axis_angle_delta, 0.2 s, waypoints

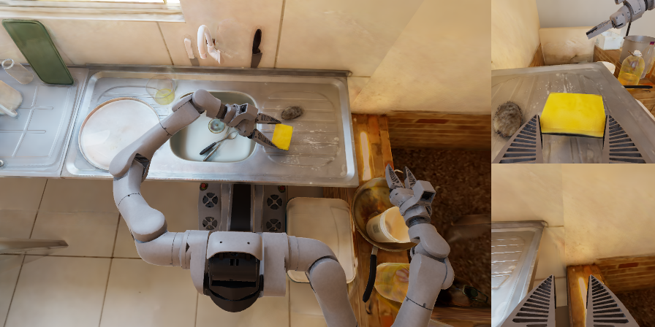R 317 -578 462, 87 -11 -47, -13 -99 0, 53. L 461 -134 424, -10 -86 -50, -99 13 -2, 101. Camera -16 -23 1402, 34 1 -94, 4 -100 0

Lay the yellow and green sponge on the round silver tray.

right position: 0.0 0.0 0.0; gripper: 5.5
left position: 0.3 5.0 1.1; rotation: -0.30 -0.08 0.95 13.5; gripper: 9.6
